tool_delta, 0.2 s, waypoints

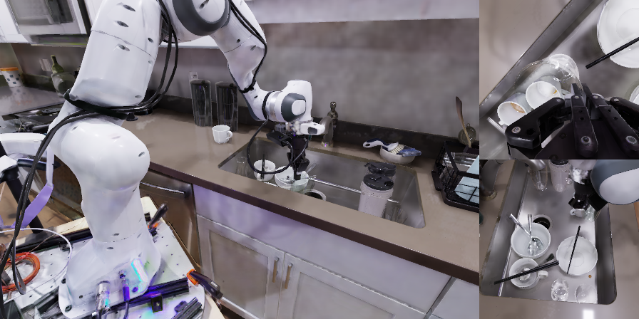R 215 477 743, 4 98 -19, -26 19 95, 7. Camera 486, 0 47 88, 100 1 0

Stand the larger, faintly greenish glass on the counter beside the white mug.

R502484448503500500494
